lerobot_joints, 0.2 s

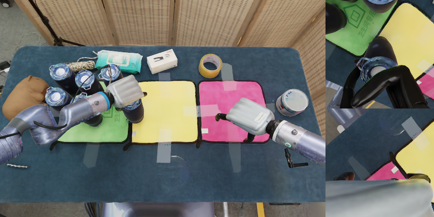R joints 58 -41 -5 -91 -115 45 35, 405 -232 229, -20 16 -97, 63 78 0, 93, tips -11 77 136, -19 155 142, -27 81 91, -40 84 74, -56 80 64. L joints -64 -69 -26 -77 121 9 -15, 509 103 181, -12 -8 -99, 59 -81 -1, 74, tips 21 82 132, 34 142 144, 34 79 85, 49 83 74, 61 81 59. Camera 229 -18 865, 35 1 -94, 3 -100 0
{"right_j1.pos": 57.9, "right_j2.pos": -40.8, "right_j3.pos": -4.9, "right_j4.pos": -91.1, "right_j5.pos": -114.6, "right_j6.pos": 44.6, "right_j7.pos": 34.7, "right_grip.pos": 91, "right_thumb_x.pos": -11.4, "right_thumb_y.pos": 77.4, "right_thumb_z.pos": 135.8, "right_index_x.pos": -18.6, "right_index_y.pos": 155.1, "right_index_z.pos": 141.6, "right_middle_x.pos": -26.6, "right_middle_y.pos": 81.1, "right_middle_z.pos": 90.6, "right_ring_x.pos": -39.9, "right_ring_y.pos": 83.6, "right_ring_z.pos": 74.4, "right_little_x.pos": -55.9, "right_little_y.pos": 79.6, "right_little_z.pos": 64.5, "left_j1.pos": -63.6, "left_j2.pos": -69.3, "left_j3.pos": -26.0, "left_j4.pos": -76.7, "left_j5.pos": 121.4, "left_j6.pos": 8.6, "left_j7.pos": -14.5, "left_grip.pos": 73, "left_thumb_x.pos": 20.6, "left_thumb_y.pos": 81.6, "left_thumb_z.pos": 132.0, "left_index_x.pos": 33.9, "left_index_y.pos": 142.2, "left_index_z.pos": 144.0, "left_middle_x.pos": 33.9, "left_middle_y.pos": 78.8, "left_middle_z.pos": 84.9, "left_ring_x.pos": 48.9, "left_ring_y.pos": 82.6, "left_ring_z.pos": 74.4, "left_little_x.pos": 61.1, "left_little_y.pos": 81.3, "left_little_z.pos": 59.0}

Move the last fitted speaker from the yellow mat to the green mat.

{"right_j1.pos": 57.9, "right_j2.pos": -40.8, "right_j3.pos": -4.9, "right_j4.pos": -91.1, "right_j5.pos": -114.6, "right_j6.pos": 44.6, "right_j7.pos": 34.7, "right_grip.pos": 97, "right_thumb_x.pos": -11.3, "right_thumb_y.pos": 77.5, "right_thumb_z.pos": 135.7, "right_index_x.pos": -18.6, "right_index_y.pos": 154.9, "right_index_z.pos": 141.7, "right_middle_x.pos": -26.5, "right_middle_y.pos": 81.1, "right_middle_z.pos": 90.6, "right_ring_x.pos": -39.9, "right_ring_y.pos": 83.6, "right_ring_z.pos": 74.4, "right_little_x.pos": -55.9, "right_little_y.pos": 79.6, "right_little_z.pos": 64.5, "left_j1.pos": -59.4, "left_j2.pos": -67.5, "left_j3.pos": -28.0, "left_j4.pos": -77.2, "left_j5.pos": 120.7, "left_j6.pos": 8.0, "left_j7.pos": -13.9, "left_grip.pos": 54, "left_thumb_x.pos": 20.6, "left_thumb_y.pos": 81.6, "left_thumb_z.pos": 132.1, "left_index_x.pos": 33.9, "left_index_y.pos": 142.0, "left_index_z.pos": 144.0, "left_middle_x.pos": 33.9, "left_middle_y.pos": 78.8, "left_middle_z.pos": 84.9, "left_ring_x.pos": 48.9, "left_ring_y.pos": 82.6, "left_ring_z.pos": 74.4, "left_little_x.pos": 61.1, "left_little_y.pos": 81.3, "left_little_z.pos": 59.0}
